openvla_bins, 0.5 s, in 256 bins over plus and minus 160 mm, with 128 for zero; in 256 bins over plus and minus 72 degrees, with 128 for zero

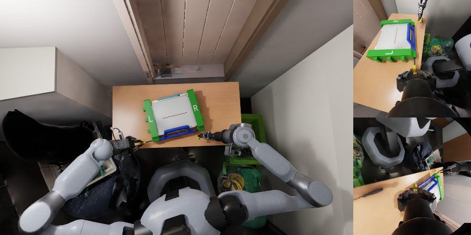R 128 102 1275, -59 6 80, -80 -17 -58, 19. L -191 143 1307, 50 0 87, 24 96 -14, 14. Camera 1363, 0 -14 -99

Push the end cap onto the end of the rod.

159 112 131 87 134 168 0 128 128 128 128 128 128 0
